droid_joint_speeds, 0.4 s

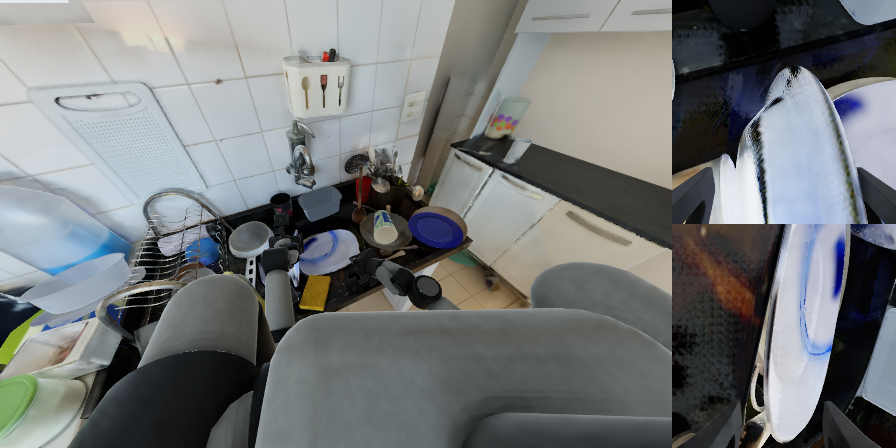R joints 24 36 -26 -133 -84 -10 -38, 420 12 45, 58 53 -62, 44 44 79, 39. L joints 26 3 6 -136 -6 58 -7, 509 248 65, 77 8 -63, 11 -99 1, 66. Torso joints 709. Base. Camera 62 59 609, 70 2 -72, -1 -100 -4

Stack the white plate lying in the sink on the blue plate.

[-0.05, -0.12, -0.06, 0.16, -0.10, 0.01, 0.03, 0.56, 0.00, 0.00, 0.00, 0.00, 0.00, 0.00, 0.00, 0.27, 0.000, 0.000, 0.000, 0.000]
